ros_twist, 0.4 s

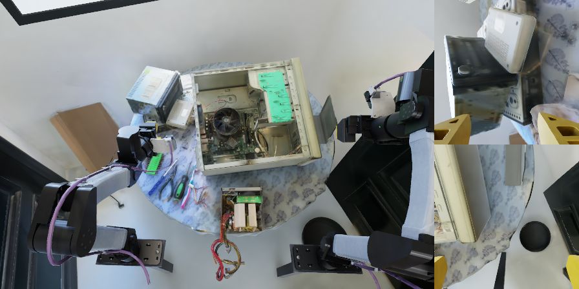R 279 -351 310, 46 3 -89, 2 -100 -2, 93. L 388 264 129, 88 -19 -44, -47 -10 -88, 48. Camera -100 18 861, 52 3 -85, 3 -100 -1

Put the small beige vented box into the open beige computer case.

right_twist: {linear: {x: 0.000, y: 0.000, z: 0.000}, angular: {x: 0.00, y: 0.00, z: 0.00}}
right_gripper: {position: 0.093}
left_twist: {linear: {x: 0.025, y: -0.017, z: -0.034}, angular: {x: 0.12, y: -0.15, z: -0.14}}
left_gripper: {position: 0.044}
